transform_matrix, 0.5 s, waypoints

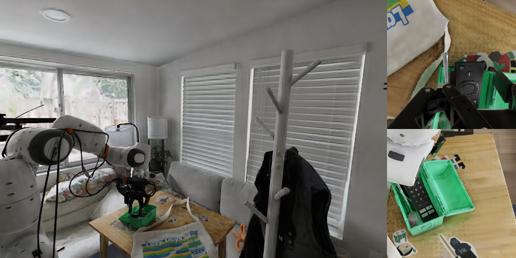R 417 119 80, -24 -16 -96, -51 86 -2, 52. Camera -41 -732 622, 70 70 -12, 71 -71 3
matrix: -0.824 -0.513 -0.240 0.417 -0.487 0.858 -0.163 0.119 0.290 -0.017 -0.957 0.080; gripper: 0.052

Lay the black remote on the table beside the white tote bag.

matrix: -0.833 -0.508 -0.220 0.419 -0.482 0.861 -0.165 0.112 0.273 -0.031 -0.961 0.074
